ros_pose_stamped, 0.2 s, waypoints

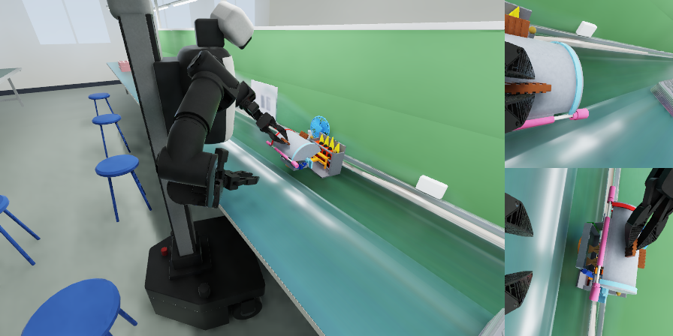R 155 -126 99, 86 41 -29, 45 -89 7, 40. L 344 2 191, 51 -71 -48, -76 -11 -64, 16. Camera -78 -940 647, 23 83 -51, 96 -27 0
right_pose: {position: {x: 0.1552, y: -0.1261, z: 0.0986}, orientation: {x: -0.777, y: -0.205, z: -0.585, w: 0.111}}
right_gripper: {position: 0.0404}
left_pose: {position: {x: 0.3442, y: 0.0015, z: 0.1908}, orientation: {x: 0.545, y: -0.665, z: 0.510, w: 0.032}}
left_gripper: {position: 0.0164}

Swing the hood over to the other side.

right_gripper: {position: 0.0409}
left_pose: {position: {x: 0.3550, y: 0.0023, z: 0.2004}, orientation: {x: 0.588, y: -0.656, z: 0.470, w: 0.059}}
left_gripper: {position: 0.0147}
